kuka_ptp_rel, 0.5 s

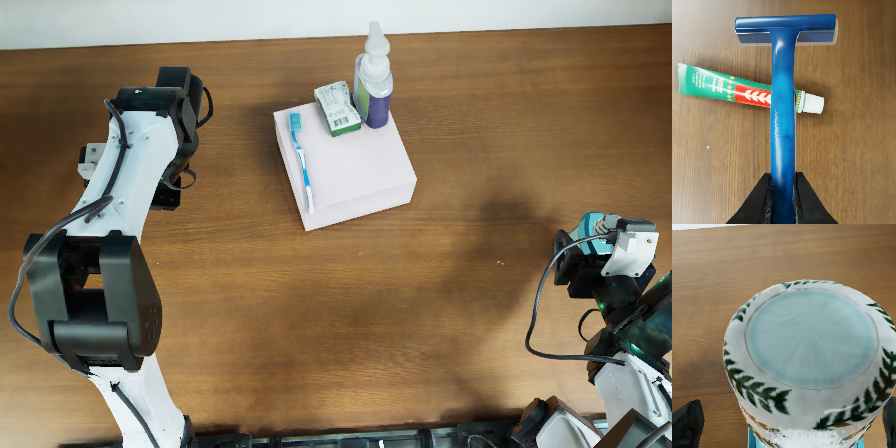R joints -42 66 13 22 -34 -17, 284 -371 105, 90 -5 -43, -6 -100 -2, 86. L joints -5 116 95 -71 -30 -96, 386 304 121, 1 50 -87, 100 2 3, 10. Camera 22 29 899, 36 -2 -93, -5 -100 0

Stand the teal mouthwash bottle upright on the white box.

R: PTP_REL {A1 0.10, A2 0.15, A3 0.09, A4 0.02, A5 0.06, A6 -0.16}
R: GRIP(54.3)
L: PTP_REL {A1 -17.80, A2 3.60, A3 8.09, A4 -3.70, A5 3.33, A6 10.57}
L: GRIP(0.0)
